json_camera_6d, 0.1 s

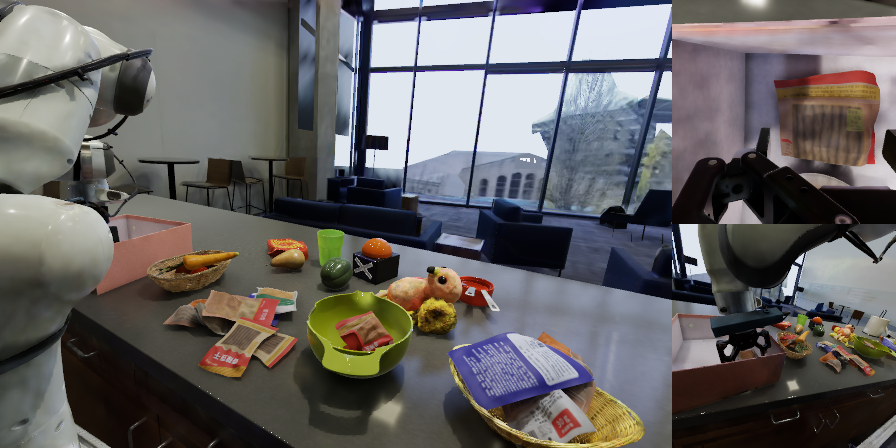R -637 116 877, 13 99 0, -93 12 34, 83. Camera 382, 4 -97 -23
{"arm": {"position": [-0.637, 0.116, 0.877], "rotation": [-0.340, 0.044, -0.939, -0.932, 0.120, 0.343], "gripper": 0.083}}

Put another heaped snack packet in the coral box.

{"arm": {"position": [-0.633, 0.069, 0.865], "rotation": [-0.335, 0.042, -0.941, -0.934, 0.120, 0.337], "gripper": 0.082}}
